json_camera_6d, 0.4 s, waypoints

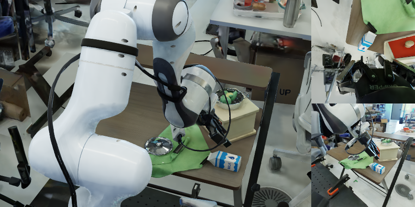R 225 111 1588, 61 62 50, -10 -57 82, 61. Camera 1129, 0 -81 -59
{"arm": {"position": [0.225, 0.111, 1.588], "rotation": [-0.788, 0.546, 0.286, -0.096, -0.567, 0.818], "gripper": 0.061}}

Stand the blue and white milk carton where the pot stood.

{"arm": {"position": [0.209, 0.139, 1.588], "rotation": [-0.772, 0.536, 0.342, -0.049, -0.587, 0.808], "gripper": 0.060}}
